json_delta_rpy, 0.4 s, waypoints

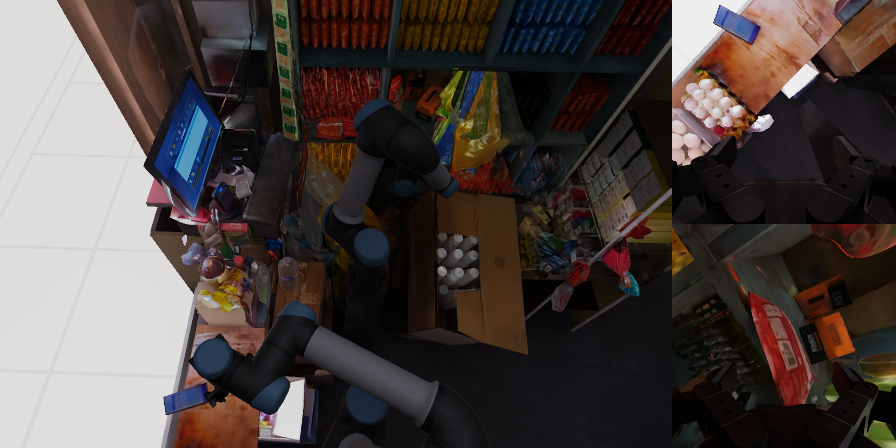R -150 -800 423, -11 -96 -26, -46 -18 87, 85. L 337 237 658, 2 -1 -100, -65 -76 -1, 85. Camera 77 434 1805, 3 -51 -86, -100 -7 0

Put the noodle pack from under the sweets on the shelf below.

{"right": {"position": {"x": 0.9, "y": -27.7, "z": -15.3}, "rotation": {"roll": -11.9, "pitch": 27.4, "yaw": -1.1}}, "left": {"position": {"x": -0.1, "y": 0.0, "z": -0.1}}}
